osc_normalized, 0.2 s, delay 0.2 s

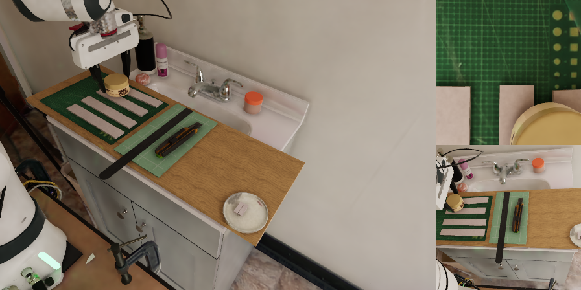R 444 205 61, 0 0 -100, 100 -3 0, 82. Camera -36 -420 533, 63 34 -70, 53 -85 7

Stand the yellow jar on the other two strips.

[0.002, 0.000, 0.004, 0.000, 0.000, 0.000, -1.00]
